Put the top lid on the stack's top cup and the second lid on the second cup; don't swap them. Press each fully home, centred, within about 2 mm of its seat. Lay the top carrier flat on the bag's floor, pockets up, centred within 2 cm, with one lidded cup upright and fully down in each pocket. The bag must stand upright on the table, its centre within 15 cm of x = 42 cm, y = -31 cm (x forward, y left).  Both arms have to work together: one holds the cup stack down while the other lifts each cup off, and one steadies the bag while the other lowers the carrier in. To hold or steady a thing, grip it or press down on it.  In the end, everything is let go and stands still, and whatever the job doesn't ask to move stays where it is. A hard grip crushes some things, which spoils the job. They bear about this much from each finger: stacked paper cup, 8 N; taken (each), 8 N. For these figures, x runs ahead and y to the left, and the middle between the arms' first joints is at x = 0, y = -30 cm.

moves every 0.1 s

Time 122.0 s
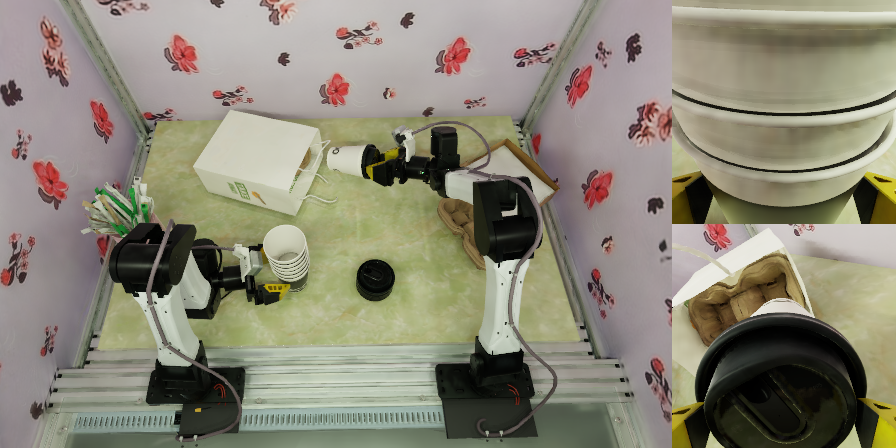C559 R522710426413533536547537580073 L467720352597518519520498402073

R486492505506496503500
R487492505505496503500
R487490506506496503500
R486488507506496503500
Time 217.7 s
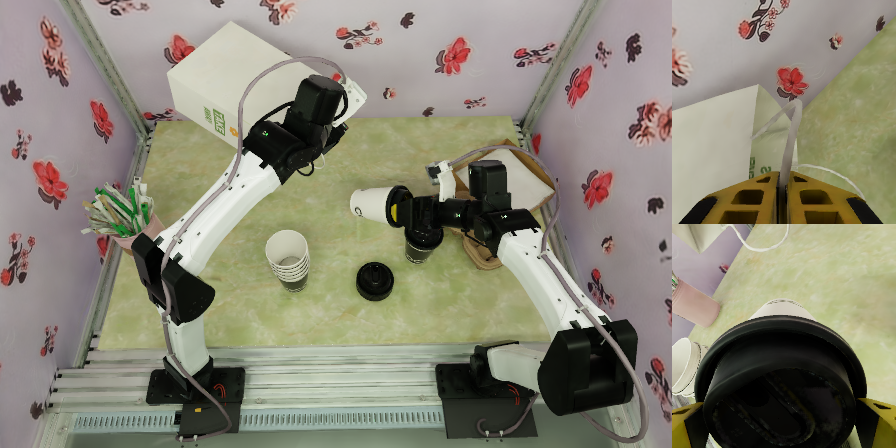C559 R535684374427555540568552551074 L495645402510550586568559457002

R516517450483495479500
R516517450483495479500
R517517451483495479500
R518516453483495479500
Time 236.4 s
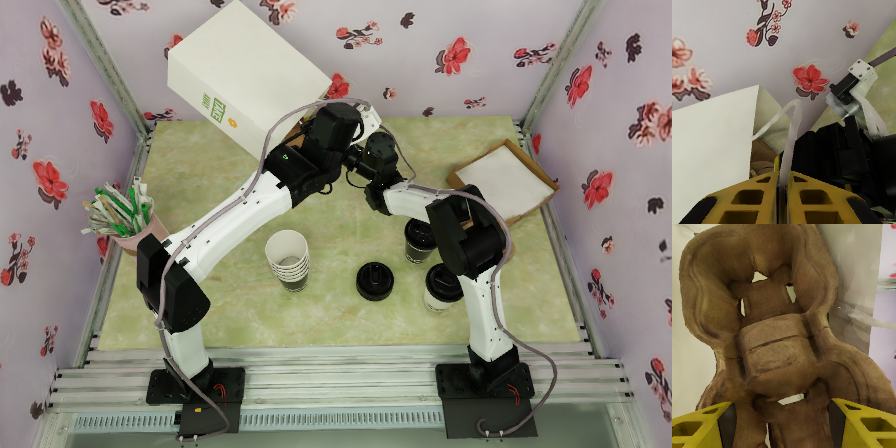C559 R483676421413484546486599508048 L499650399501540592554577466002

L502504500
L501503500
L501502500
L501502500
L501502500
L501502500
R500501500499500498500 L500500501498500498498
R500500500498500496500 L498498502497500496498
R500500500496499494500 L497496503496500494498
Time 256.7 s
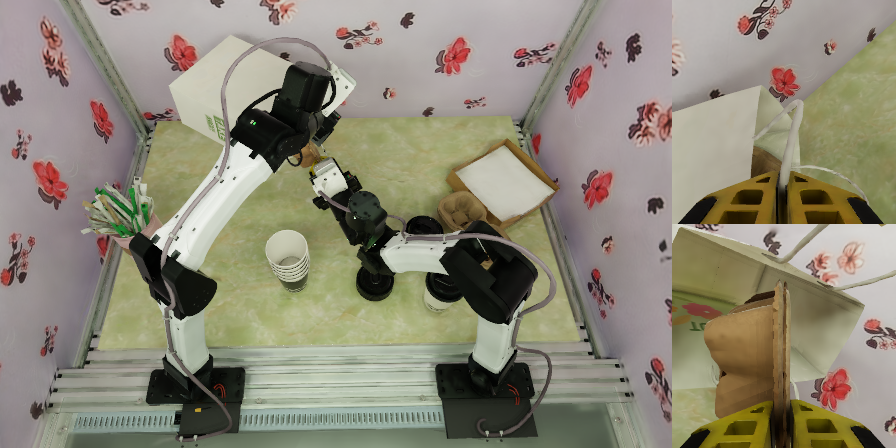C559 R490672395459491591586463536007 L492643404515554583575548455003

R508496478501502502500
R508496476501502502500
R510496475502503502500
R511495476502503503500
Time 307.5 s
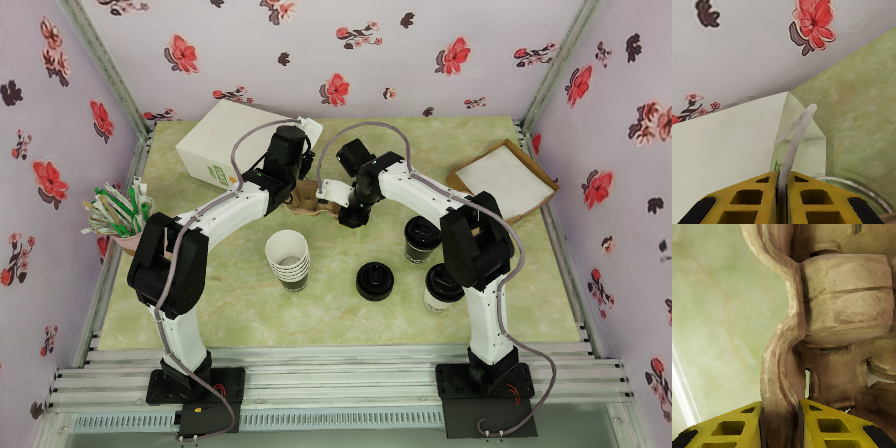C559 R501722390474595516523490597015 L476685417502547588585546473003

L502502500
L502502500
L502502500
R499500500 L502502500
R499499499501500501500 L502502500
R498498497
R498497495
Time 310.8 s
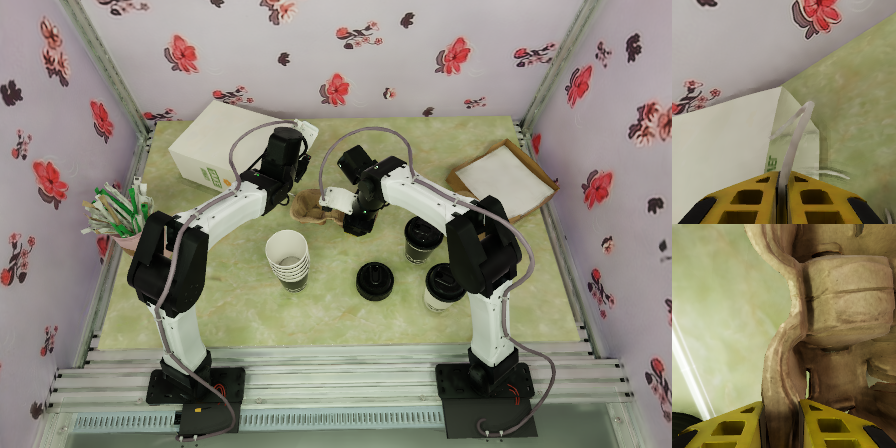C559 R505722383480597512525493597015 L472688417499551586584547473003

R486499513505499505500 L513490500503503498500
R484498516507499506500 L514490499503503498500
R484499517507499506500 L511490500503503498500
R485499516507499506500 L511490500503503498500
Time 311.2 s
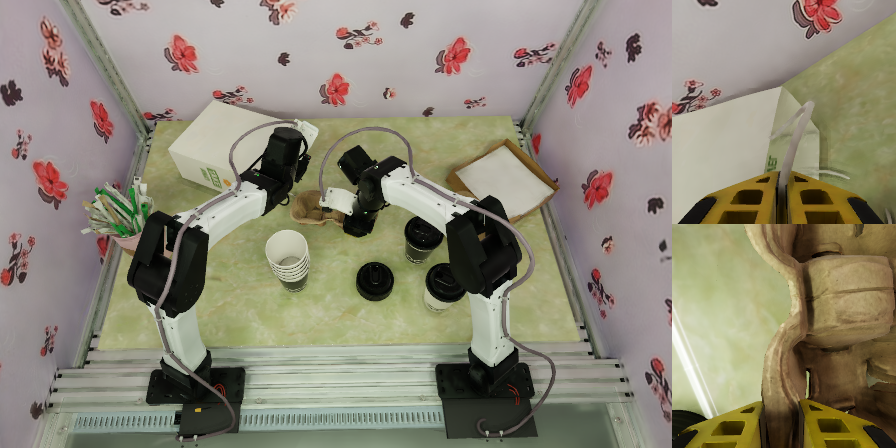C559 R505722383479597512525493597015 L473688417499550586584547473003

R486499515506499505500 L510490501503502497500
R489500513505499504500 L508490501503502497500
R492501510504499503500 L504490503503501498500
R494502508503499502500 L502491503502501498500
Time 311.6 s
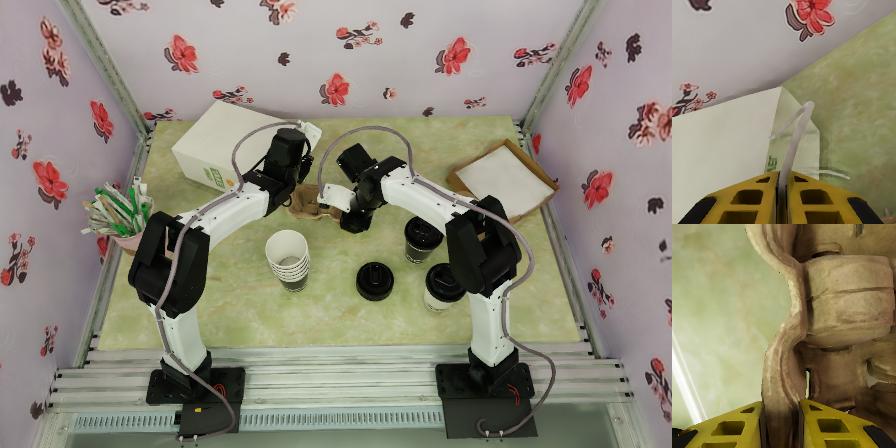C559 R502721386475596516525490596015 L475688417500550586584547472003

R496502505 L502491503502501498500
R498502502 L502491503502501498500
L502491503502500498500
L501493503
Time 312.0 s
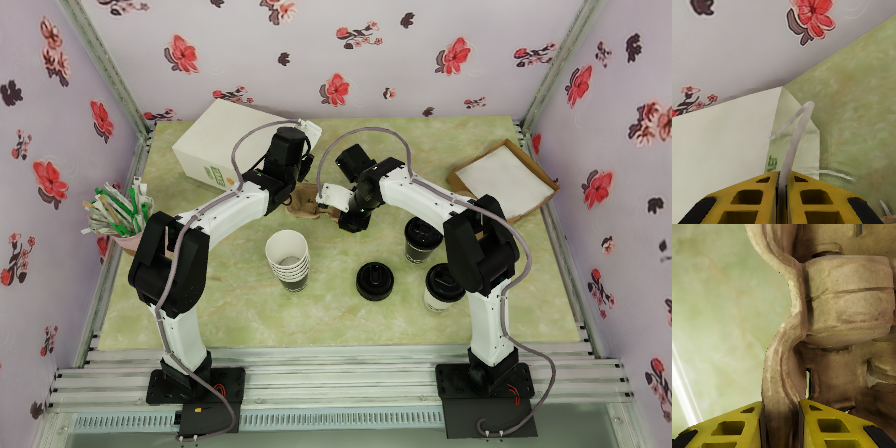C559 R501722387475595517525490596015 L475687417501550587584547473003

L500495502
L500498501
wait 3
R505496496499500499500
R510494492
R517489489498499498500
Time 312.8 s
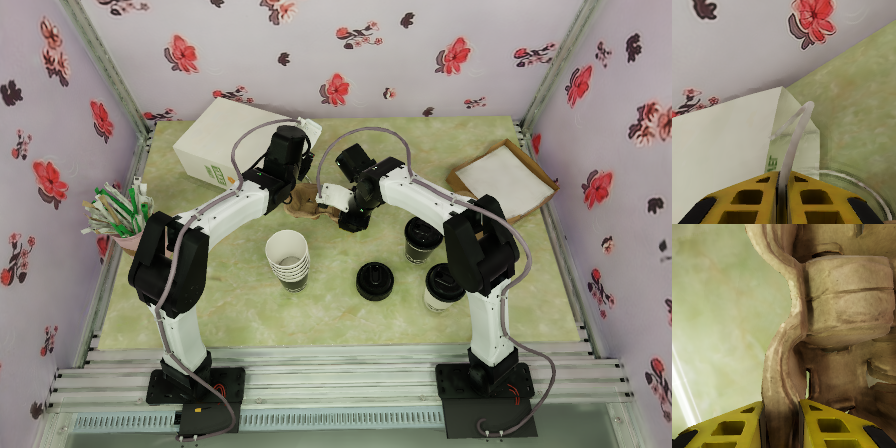C559 R501722387475595517524489597015 L475686417501549587584546473003

R523485486
R532478485499501498500
R538473484500503498500
R546469492502507498500
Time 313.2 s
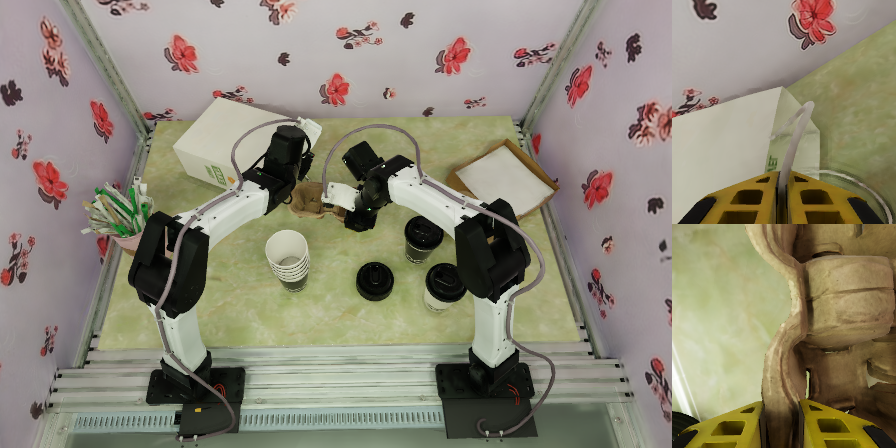C559 R506716385474595518523488597015 L475686417501549587584546473003

R550469499503509498500
R552471503504512497500
R554473505504513496500
R555476504504514496500
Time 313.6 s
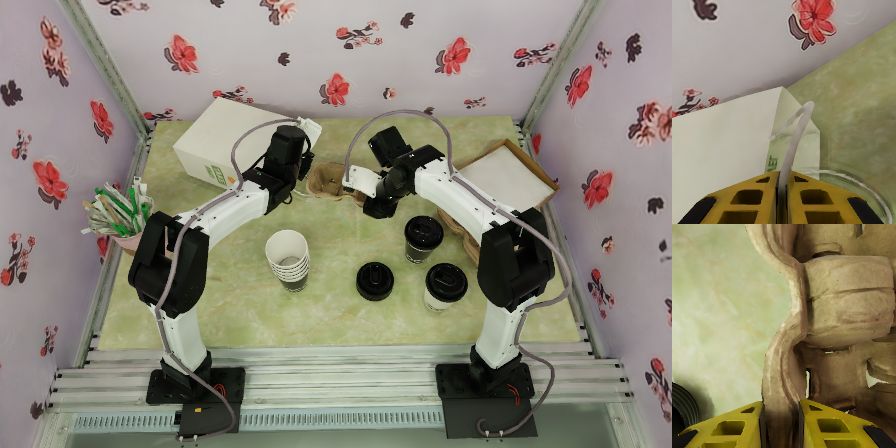C559 R517706390474593526533483593015 L475686417501549587585546473003

R556477504504516495500
R545485500502513495500
R545487497502513496500
R548487495501515497500
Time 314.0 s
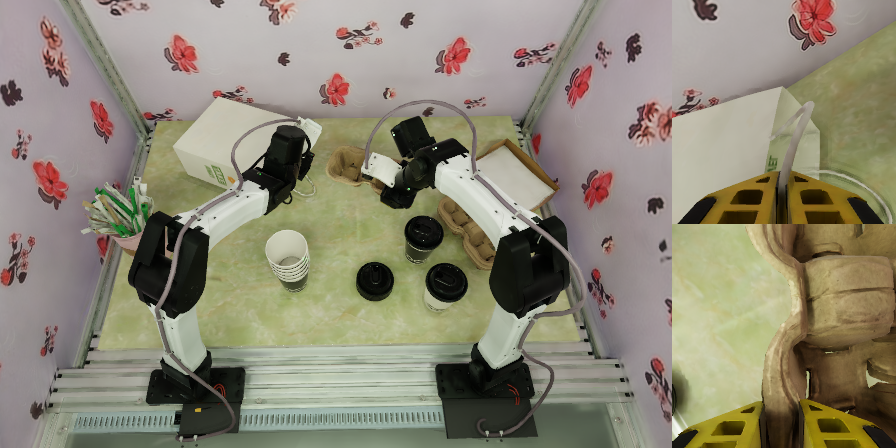C559 R527701393477592533541478588015 L475686417501549587585546473003

R556486493501518497500
R560484492502520498500
R558489486501521499500
R556494481499521499500
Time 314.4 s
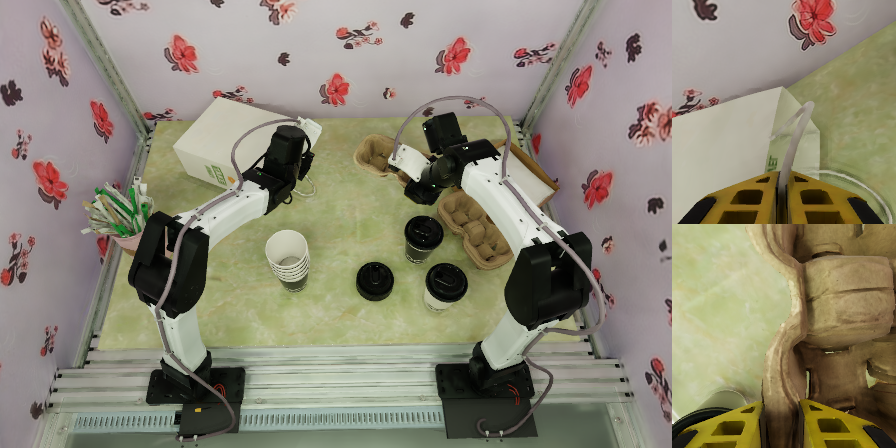C559 R542696394482590539555476580015 L475686417501549587585546473003

R554499478498521500500
R553501475497520500500
R551505471497520501500
R548506469497520501500
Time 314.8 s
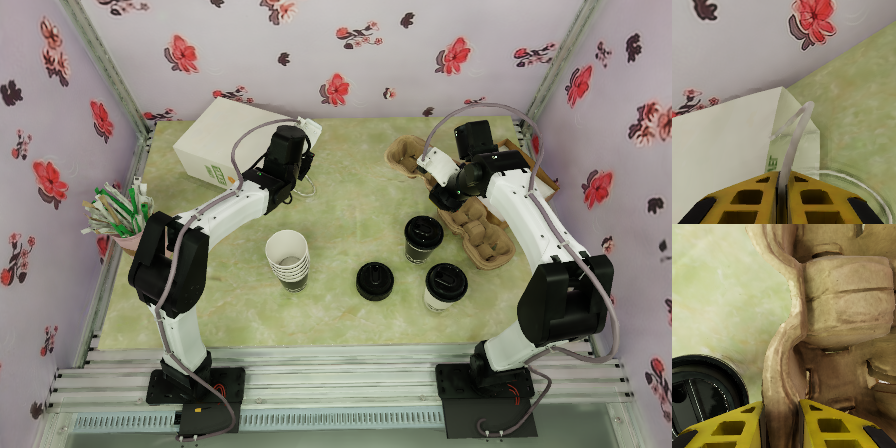C559 R557696389487590541568478570015 L475686417501549587585546473003

R545509466497520502500
R542509466497520502500
R539512466498520503500
R537513467499519503500
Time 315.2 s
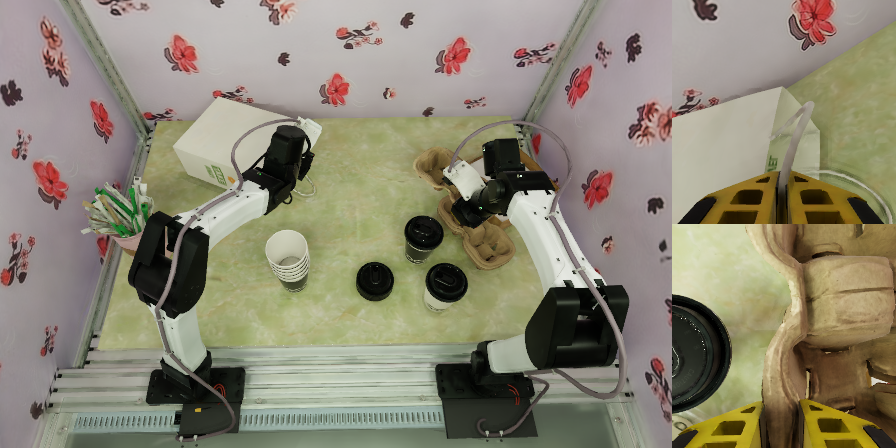C559 R570699381492591540579481558015 L475686417501549587585546473003

R526510476500515503500
R521509481501513502500
R518510484502511502500
R519513482501512502500
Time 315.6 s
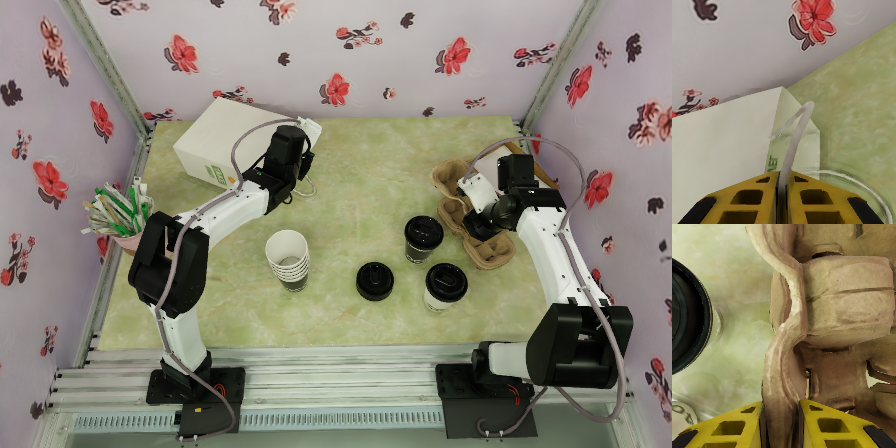C559 R576702375495592539585483550015 L475686417501549587585546473003

R516509485502510502500
R512507488502508502500
R509507489502507501500
R509509489501507501500
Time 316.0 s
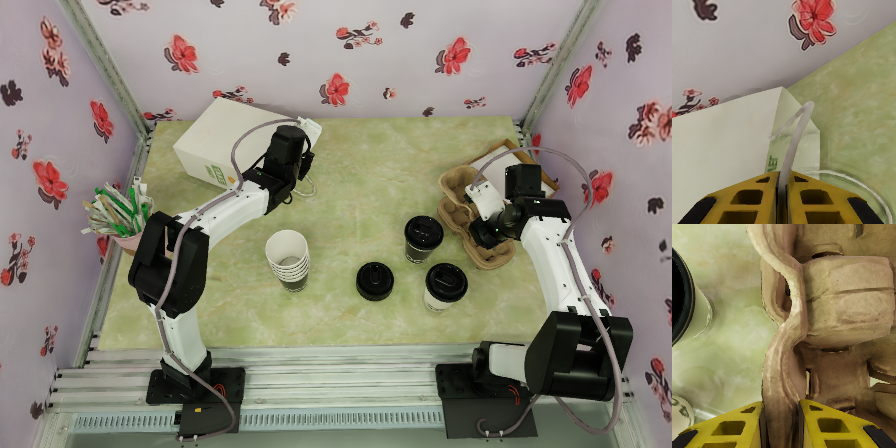C559 R579704372496592539587484546015 L475686417501549587585546473003

R508509489500506501500
R509508490500506501500
R508508489500506501500
R508508488500506501500
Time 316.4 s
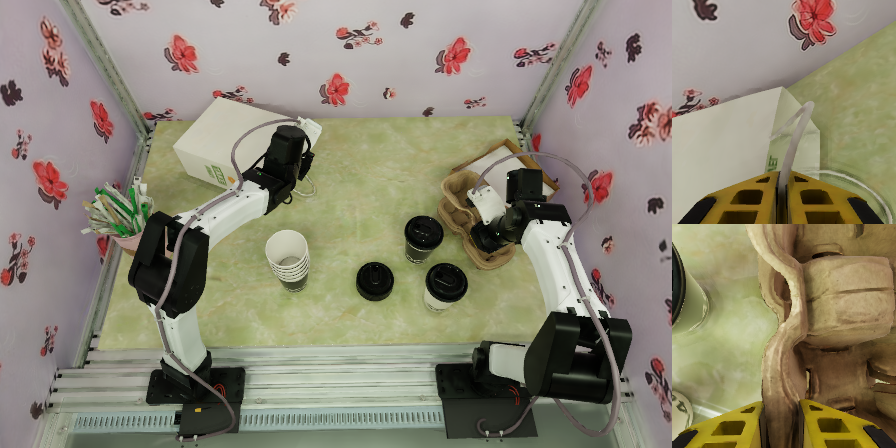C559 R580707370497593538588485544015 L475686417501549587585546473003

R506506490501506501500
R506504492501505501500
R505503494502505501500
R505503494502505501500
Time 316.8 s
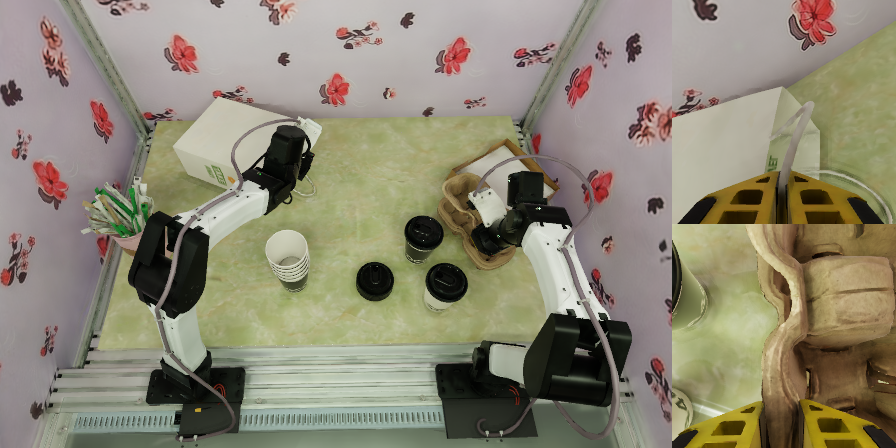C559 R581707370497593538589485544015 L475686417501549587585546473003

R504503494501504501500
R504502494501504501500
R503501495501504500500
R502501497
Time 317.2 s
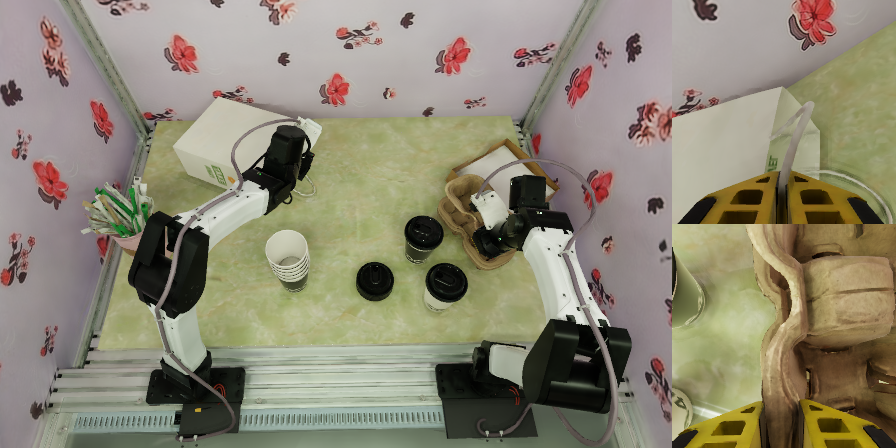C559 R582708368498592539590485541015 L475686417501549587585546473003

R501501499
hold
hold
hold
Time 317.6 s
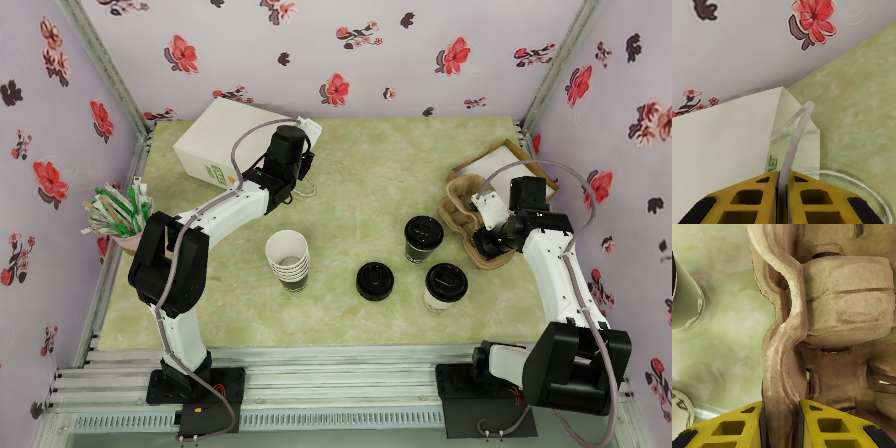C559 R582708368498592539591485540015 L475686417501549587585546473003

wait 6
R501502504501499500500
R500504508503499499500
R499508507502498499500
R498512506
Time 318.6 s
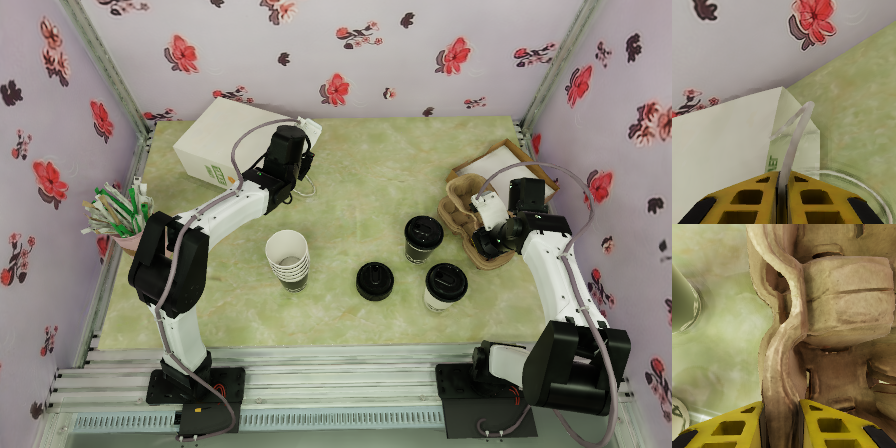C559 R582709369498591541591484539015 L475686417501549587585546473003

R499513504500498500500
R498514503
R498512502
R499510503
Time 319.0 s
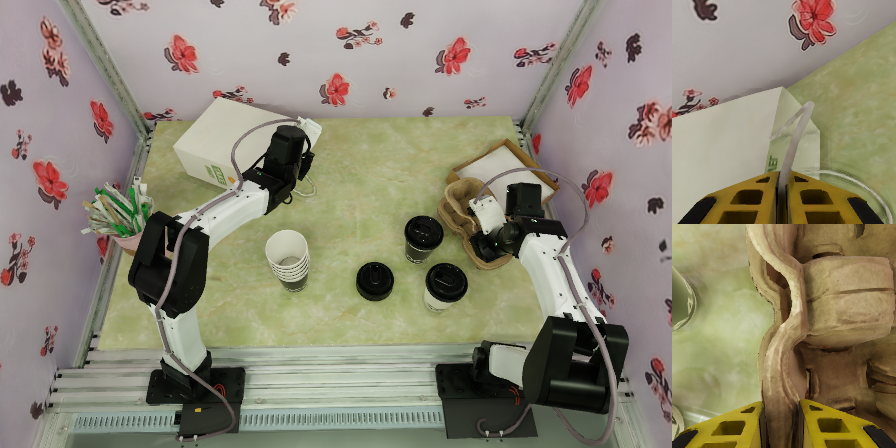C559 R582712369498591541591485539015 L475686417501549587585546473003

R499509503
R499509503
R499510502
R499511501498498500500
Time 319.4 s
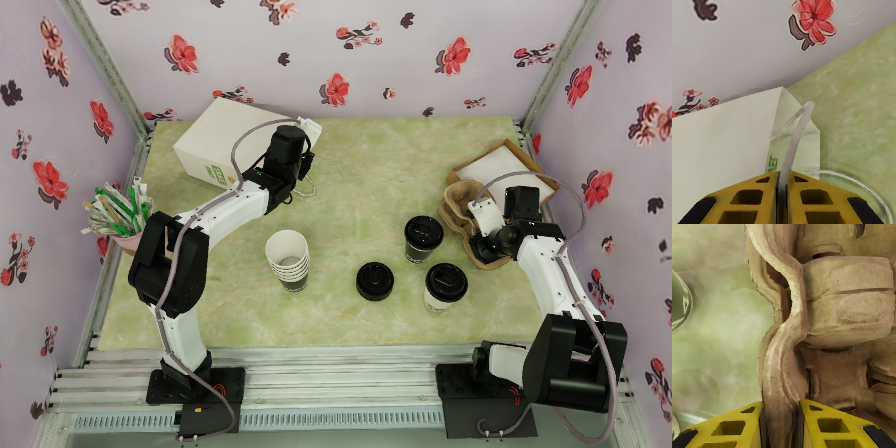C559 R582715369498591541591484539015 L475686417501549587585546473003

R499510500
R498510499498498500500
R498509498498498500500
R498507497497498500500
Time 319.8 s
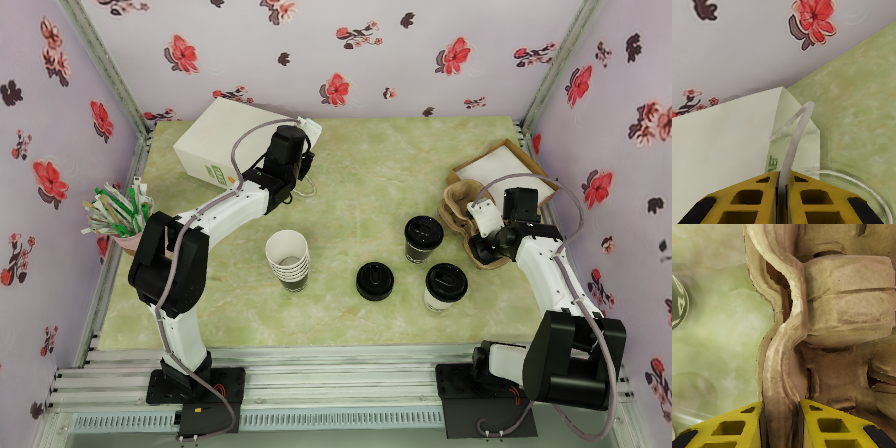C559 R582716370498591542591484539015 L475686417501549587585546473003

R498506497497498500500
R498506497497498500500
R498506497497498500500
R498506497497498500500
R498506496497498500500
R498505496497498500500
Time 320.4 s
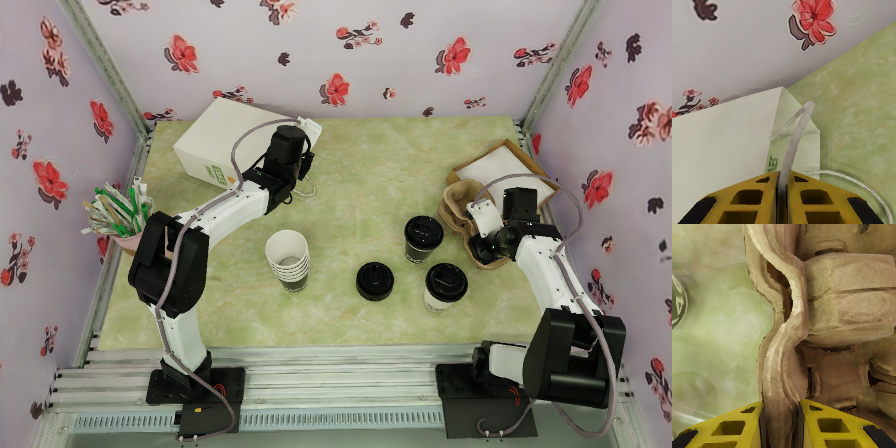C559 R582717370498591541590484540015 L475686417501549587585546473003

R498504496
R498503496
R498502497
R498501497
